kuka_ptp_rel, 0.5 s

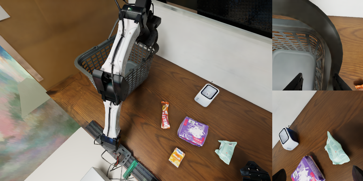R joints 2 30 29 -30 1 47, 244 -243 210, 86 1 -51, -35 -71 -61, 75. L joints 20 114 138 -76 11 14, 457 380 349, 62 4 -78, 4 -100 -2, 35. Camera -30 69 755, 44 36 -83, 63 -78 0

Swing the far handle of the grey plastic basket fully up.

R: GRIP(74.8)
L: PTP_REL {A1 0.07, A2 0.08, A3 0.10, A4 -0.01, A5 0.04, A6 0.04}
L: GRIP(35.9)
